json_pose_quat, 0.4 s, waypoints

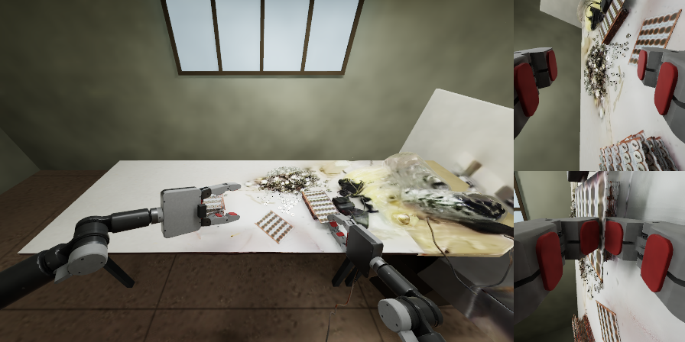R 590 -347 39, 93 17 -34, -34 -3 -94, 9. L 551 78 200, 52 -78 -34, -46 7 -88, 106. Base. Camera 77 -1 713, 79 0 -61, 0 -100 0
{"right": {"position": [0.590, -0.347, 0.039], "rotation": [0.448, -0.619, 0.535, -0.361], "gripper": 0.009}, "left": {"position": [0.551, 0.078, 0.200], "rotation": [0.067, -0.369, 0.730, -0.572], "gripper": 0.106}, "base": [0.000, 0.000, 0.000]}

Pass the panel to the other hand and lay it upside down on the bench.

{"right": {"position": [0.590, -0.349, 0.113], "rotation": [0.447, -0.617, 0.538, -0.359]}}
